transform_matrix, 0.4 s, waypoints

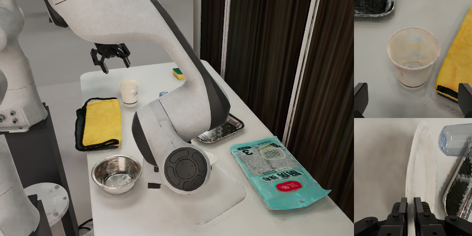R 440 -253 82, 23 73 -65, 20 62 76, 6. L 345 318 118, 27 -70 -67, -93 -36 1, 85. Camera 246 -867 645, 23 81 -54, 96 -27 0
right matrix: -0.953 0.203 0.226 0.440 0.303 0.617 0.726 -0.253 0.008 0.761 -0.649 0.082; gripper: 0.006
left matrix: 0.248 -0.932 0.265 0.345 -0.619 -0.363 -0.696 0.318 0.745 0.009 -0.667 0.118; gripper: 0.085

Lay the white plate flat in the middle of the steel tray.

right matrix: -0.943 0.213 0.254 0.503 0.332 0.607 0.722 -0.238 0.000 0.765 -0.643 0.182; gripper: 0.000
left matrix: 0.244 -0.933 0.263 0.345 -0.622 -0.359 -0.696 0.317 0.744 0.006 -0.668 0.118
